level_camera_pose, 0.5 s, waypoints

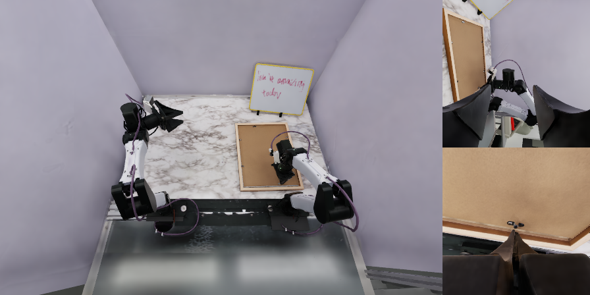R 320 920 322, -2 100 3, 96 1 30, 0. L -177 633 515, 78 12 61, 13 -99 2, 60. Camera 959, 1 87 49, 100 -1 0
R580730331498600503596501530000 L456658379578512561513401502060

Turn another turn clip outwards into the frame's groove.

R580729331498600504595501530000 L456658379578511562513401502060
